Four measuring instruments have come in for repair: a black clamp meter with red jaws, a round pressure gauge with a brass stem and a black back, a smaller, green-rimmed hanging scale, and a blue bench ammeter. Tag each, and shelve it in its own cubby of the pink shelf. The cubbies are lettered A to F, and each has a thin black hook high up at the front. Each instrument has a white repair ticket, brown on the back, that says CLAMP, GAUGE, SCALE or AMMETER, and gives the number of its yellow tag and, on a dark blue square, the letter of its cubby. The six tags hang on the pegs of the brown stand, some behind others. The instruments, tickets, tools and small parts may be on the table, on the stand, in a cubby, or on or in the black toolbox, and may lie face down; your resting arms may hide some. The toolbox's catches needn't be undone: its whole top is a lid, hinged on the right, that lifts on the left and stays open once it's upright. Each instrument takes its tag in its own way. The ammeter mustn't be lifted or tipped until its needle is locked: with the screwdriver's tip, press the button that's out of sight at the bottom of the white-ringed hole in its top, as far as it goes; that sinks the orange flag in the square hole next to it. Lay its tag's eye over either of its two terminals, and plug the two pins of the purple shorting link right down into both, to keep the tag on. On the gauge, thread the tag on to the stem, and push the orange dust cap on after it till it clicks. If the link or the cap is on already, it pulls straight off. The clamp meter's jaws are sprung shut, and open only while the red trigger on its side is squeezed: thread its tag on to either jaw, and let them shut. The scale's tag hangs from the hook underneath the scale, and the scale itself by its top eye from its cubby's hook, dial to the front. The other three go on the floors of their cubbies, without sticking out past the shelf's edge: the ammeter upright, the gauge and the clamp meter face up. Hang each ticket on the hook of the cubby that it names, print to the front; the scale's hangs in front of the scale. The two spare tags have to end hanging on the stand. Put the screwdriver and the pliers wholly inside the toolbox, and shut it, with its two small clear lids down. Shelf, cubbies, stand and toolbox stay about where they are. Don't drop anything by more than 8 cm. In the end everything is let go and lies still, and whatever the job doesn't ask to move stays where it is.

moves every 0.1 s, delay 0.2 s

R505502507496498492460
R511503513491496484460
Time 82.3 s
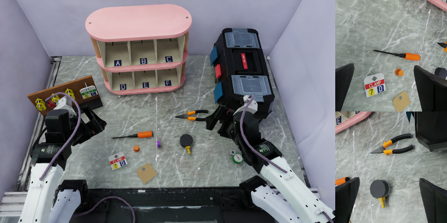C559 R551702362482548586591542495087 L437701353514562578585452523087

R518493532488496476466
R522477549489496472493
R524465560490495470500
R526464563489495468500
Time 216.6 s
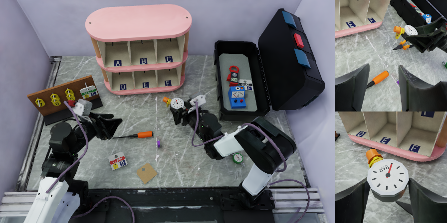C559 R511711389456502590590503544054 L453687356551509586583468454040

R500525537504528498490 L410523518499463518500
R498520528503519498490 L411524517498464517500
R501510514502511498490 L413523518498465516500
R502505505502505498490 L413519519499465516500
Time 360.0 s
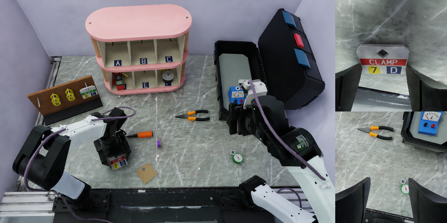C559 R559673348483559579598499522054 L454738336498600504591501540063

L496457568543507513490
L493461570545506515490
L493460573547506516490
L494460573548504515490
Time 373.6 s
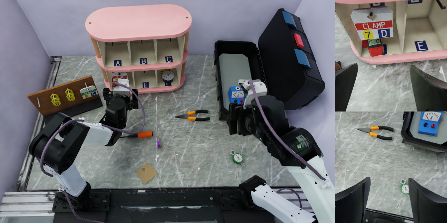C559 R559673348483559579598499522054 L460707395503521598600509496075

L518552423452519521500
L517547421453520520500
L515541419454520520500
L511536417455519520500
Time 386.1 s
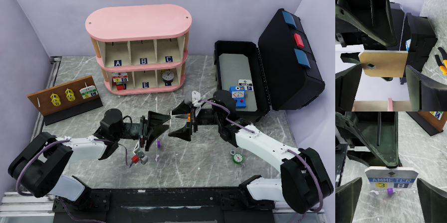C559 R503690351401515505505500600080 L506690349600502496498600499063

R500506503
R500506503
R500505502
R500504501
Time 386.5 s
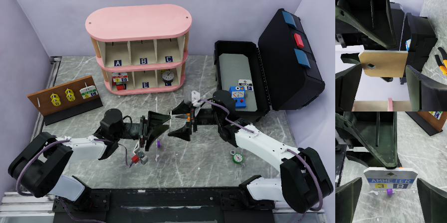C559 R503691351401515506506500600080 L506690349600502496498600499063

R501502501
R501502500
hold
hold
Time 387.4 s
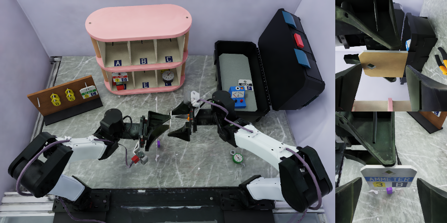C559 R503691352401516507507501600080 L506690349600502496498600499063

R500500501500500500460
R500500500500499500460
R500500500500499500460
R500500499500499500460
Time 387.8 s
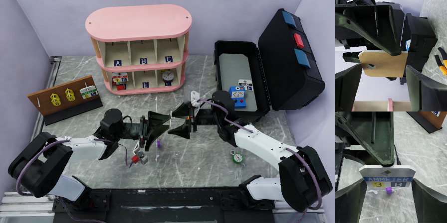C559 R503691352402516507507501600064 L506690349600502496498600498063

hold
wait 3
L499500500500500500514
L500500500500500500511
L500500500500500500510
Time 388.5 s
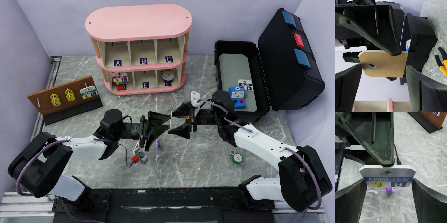C559 R503692352402516507507501600064 L506690349600502496498600498068

hold
R500497500
R500497500
R500497500 L492501495499503500500
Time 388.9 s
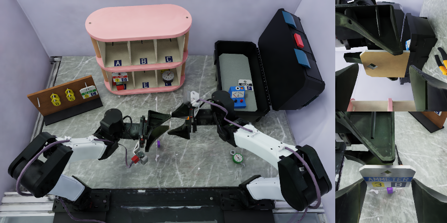C559 R503692352401516506506502600064 L506690349600502496498600498073

R500497500 L483502490498506500500
R500497500 L476502492498505500500
R500498501 L473504492498504501500
R500498501 L476508492497504501500
R500497501 L483513491495504502500
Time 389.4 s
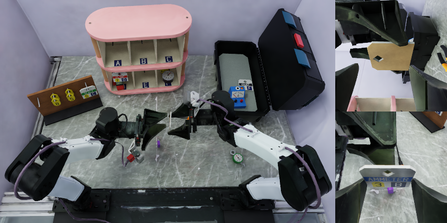C559 R503692351401516505506502600064 L500687350600500495500600501073

R500497502 L486517493494503503500
R500497502 L489516495495502503500
R500498502 L489514497495501503500
R500498501 L489515498495500503500
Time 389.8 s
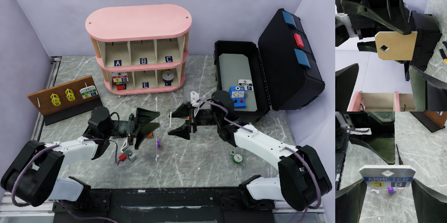C559 R503692351401516505506502600064 L496686350600499495501600502073

R500498501 L489516498494499503500
R500498502 L489516498494499503500
R500499502 L492517497494500503500
L494517496494501502500
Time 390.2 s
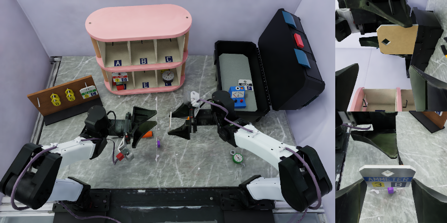C559 R503692351401516506506501600064 L493685351600499497501600503073

L497518495494501503500
L497518495494501503500
L497517496494501502500
L497516496494501502500
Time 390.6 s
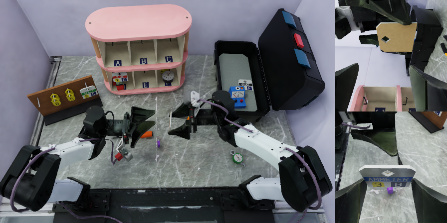C559 R503691351401516506506501600064 L493686351600499497501600503073

L498514497495501502500
L499509499496501501500
L500507500497500501500
L500505500
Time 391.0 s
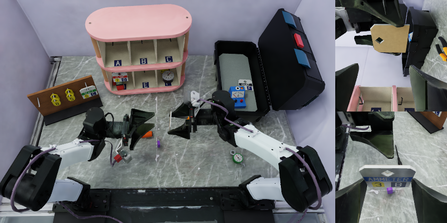C559 R503691351401516506506501600064 L492688350600500496500600501073

L500502500
hold
hold
hold
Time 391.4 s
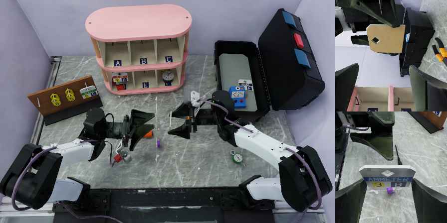C559 R503691351401516506506501600064 L492690350600501496499600499073

R507512502498505492490 L501507509487496503460
R515524504495509483490 L502514518475491505460
R525533500488513473490 L506516526465488507466
R534538493480516467490 L509512531461487507493
R540543487476518463490 L511511532459486508500
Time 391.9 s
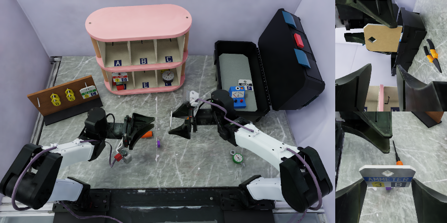C559 R505695354404526512513502599064 L492694352600505500495598481032

R544548482473518460490 L511517529456486508500
R546551478472518458490 L510522524454485509500
R546550477472518457490 L509524521454484509500
R547550477472519457490 L508523518455483509500
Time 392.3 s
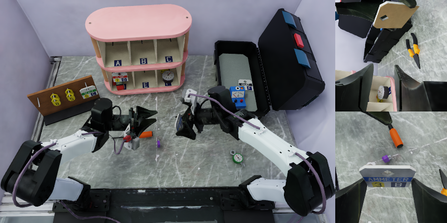C559 R516704353423561519535514593064 L495697361598516510493580441028

R549548477473520457490 L508522516456482509500
R549544477474521458490 L507521513456481510500
R549539479476521458490 L506521511457480510500
R548535480477520458490 L505520507458479511500
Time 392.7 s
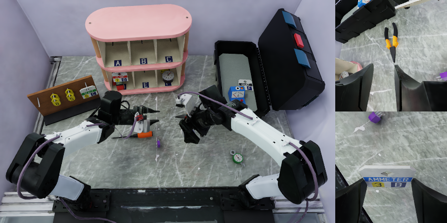C559 R525715350451586514552517583064 L497703365595528515498553415028

R548533480478520458490 L504520505459479511500
R544533483480516461490 L503520502460478511500
R540533487482513464490 L502519501461477512500
R550523473481508469490 L501518498462475513500
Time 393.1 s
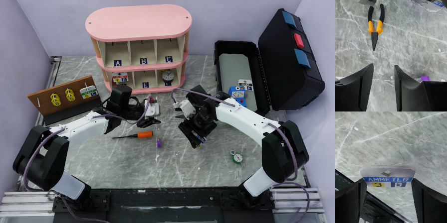C559 R536725348486599501570510571064 L498709366588545517511516402028

R562512458480505474490 L501515496463474513500
R565494455489507484490 L500513494465473514500
R563483457497510492490 L498513493466472515500
R538487474501508496490 L497512493468471516500
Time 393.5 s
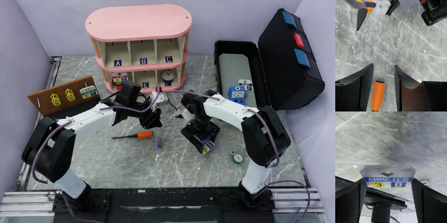C559 R547733343508599487576503565064 L498715365577562516534482407028

R512499490501504497490 L497512492469470517500
R493519499496501495490 L496510490471469518500
R485531503493500494490 L495509489472468519500
R477530511496500496490 L493508489475467520500
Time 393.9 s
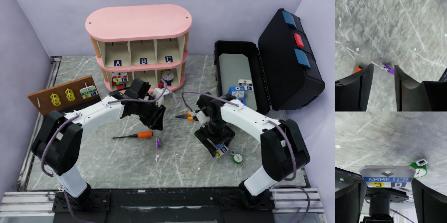C559 R554730340508599490579500561064 L498719362561578513561464429028

R473526517 L492507489477466521500
R482523509498501498490 L490506488479465523500
R493521497496502496490 L490505488481465524500
R502513489495502496490 L488504488484465526500
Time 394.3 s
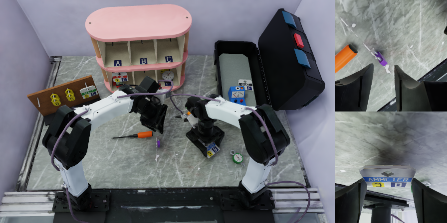C559 R546740346510599488578500563064 L496722359539592506587466465028

R505506488496502496490 L486504487486464527500
R505503488496502497490 L486503487488465527500
R506502487496502497490 L487502486490465526500
R506502487496502497490 L493502492494473521500
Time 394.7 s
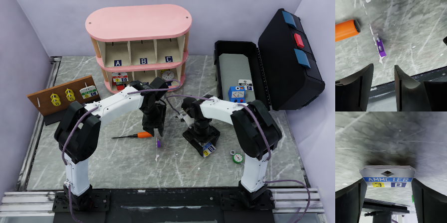C559 R545742347510599487578500563064 L494723355518598501598482496028

R506502487496502497490 L497502496497481516500
R506502487496502497490 L499500499500490510500
R506502487496501497490 L499499501501495506500
R506502488496501497490 L498497501502498504500
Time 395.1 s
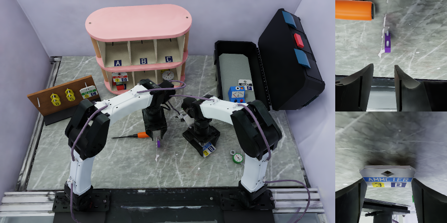C559 R545742347510599487578500562064 L494725353503600496598498518028

R506502489496501497490 L499497503502500503500
R505502489496500498490 L500497503503500503500
R505502490496500498490 L500497503503501502500
R505502490496500498490 L500498503502501502500
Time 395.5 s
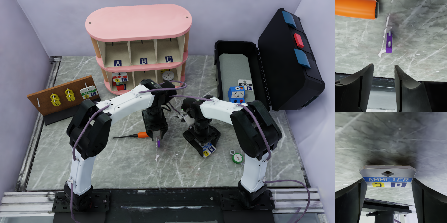C559 R545742346511599487579499561064 L493724353501600496598500521028

R505502490496499498490
R504502491496499498490
R504502491497499498490
R504502491497500498490
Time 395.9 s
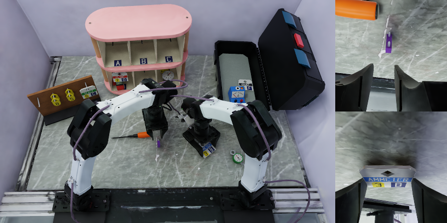C559 R545742346511599487579499561064 L493724354499600498598501520028

R504502492497500498490
R504502492497500499490
R504502493497499499490
R504502493497499499490
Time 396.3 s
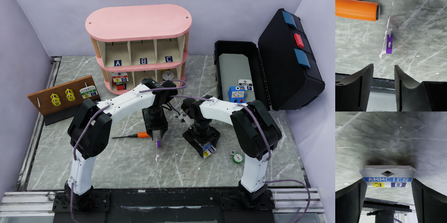C559 R546742346511598487579499561064 L493724354499600498598502520028

R504502493497499499490
R504502494497499499490
R503502495
R503502495
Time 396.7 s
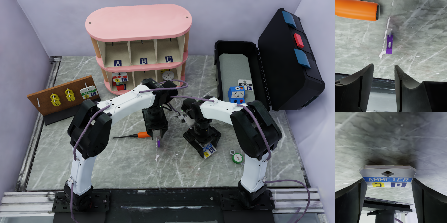C559 R546742345511598486579499561064 L494724354498600498598502520028

R501501499499500500490 L505506501501503499500
R500501502501500500490 L510512502502506497500
R500500502501500500516 L511517501502507498500
R500500502500500500516 L510521501502507498500
R500500501500500500516 L505522500501505499500
R499500503 L502522500501503499500
R499500504 L499520500500502499500
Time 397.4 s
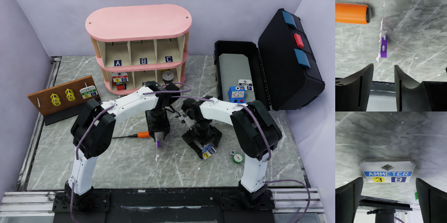C559 R546742344512598485579500561078 L496728353499600498599501514028

R499500504 L498519498500501500500
R500491501499500499500 L499514499
R502484499498500499500 L499510500
R503479497497500498500 L500506501
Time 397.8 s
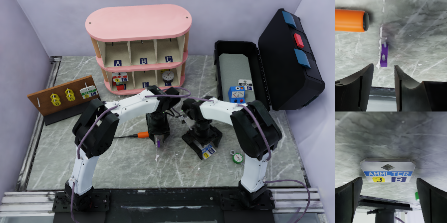C559 R546742344512598485579500561079 L495733352498600497599502513028

R501478499 L500504500
R499481503 L500504500
R498484505 L499504500
R496486507 L499504500
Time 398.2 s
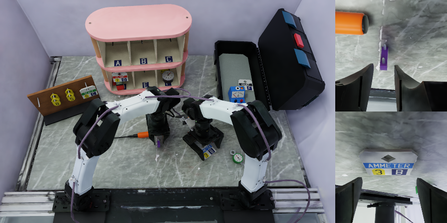C559 R548740342515597480579500561079 L495734353498600498599502513028

R495487508503500502500 L500502500
R494487509503500502500
R495488509504500502500
R495490508503500502500
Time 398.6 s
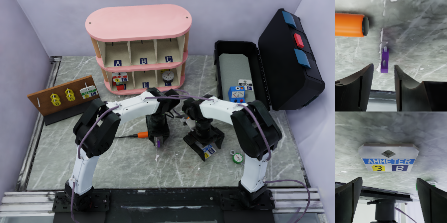C559 R548739342516597479579500561079 L495735352498600498599502513028

R498493504
R499496502
hold
hold
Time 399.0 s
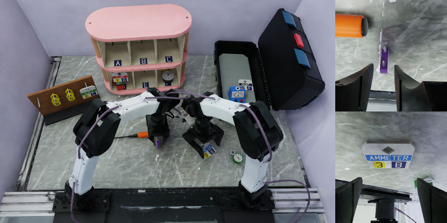C559 R547736344514597482579500561079 L495735353499600498599502513028

hold
hold
R510491496 L500499500500500500471
R520482491499500499500 L500499500500500500471
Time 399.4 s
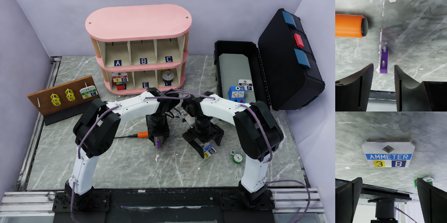C559 R547736343514597482579500561079 L495735353499600498599502513023

R524469492505503502500 L500499500500500500482
R528461492511507504500 L500499500500500500491
R525456495519509507500 L500499500500500500491
R520453499526511510500 L500499500500500500491
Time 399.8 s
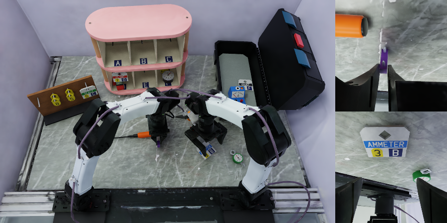C559 R550727343509599488581499558079 L495735353499600498599502513009

R515452504530512511500
R512454508532515512500
R511454512533516513500
R510455515534517513500
